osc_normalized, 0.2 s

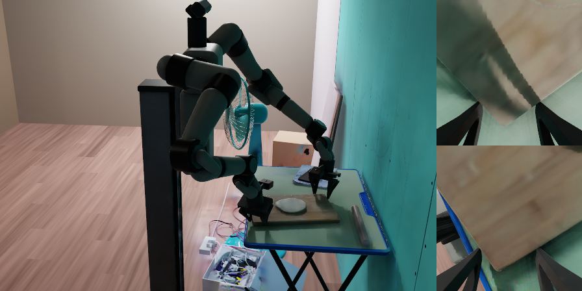R 239 -79 21, 12 33 -94, 92 -39 -2, 52. L 472 152 19, -11 -22 -97, -87 49 -1, 52. Base. Camera 256 -1580 835, -9 93 -34, 99 10 0

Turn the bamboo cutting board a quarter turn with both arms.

[0.042, -0.028, 0.002, 0.016, -0.005, 0.081, -0.12, -0.037, 0.030, -0.003, -0.030, 0.022, 0.068, -0.12, 0.000, 0.000, 0.000]
